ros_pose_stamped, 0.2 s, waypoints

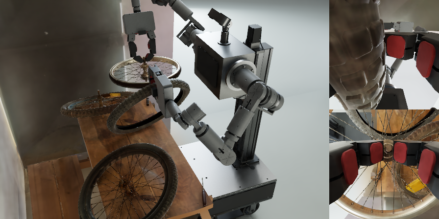R 345 -305 362, -1 40 -91, 100 -1 -1, 3. L 401 -16 435, -2 -100 -1, 2 -1 100, 1. Camera 866 1477 1285, -28 -78 -56, -94 34 0
right_pose: {position: {x: 0.3449, y: -0.3052, z: 0.3620}, orientation: {x: -0.695, y: -0.689, z: -0.143, w: 0.149}}
right_gripper: {position: 0.0028}
left_pose: {position: {x: 0.4010, y: -0.0158, z: 0.4348}, orientation: {x: 0.709, y: -0.003, z: -0.014, w: 0.705}}
left_gripper: {position: 0.0011}

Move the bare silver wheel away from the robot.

right_pose: {position: {x: 0.3450, y: -0.3054, z: 0.3620}, orientation: {x: -0.695, y: -0.689, z: -0.143, w: 0.149}}
right_gripper: {position: 0.0000}
left_pose: {position: {x: 0.4124, y: -0.0270, z: 0.5355}, orientation: {x: 0.703, y: 0.003, z: -0.002, w: 0.711}}
left_gripper: {position: 0.0000}
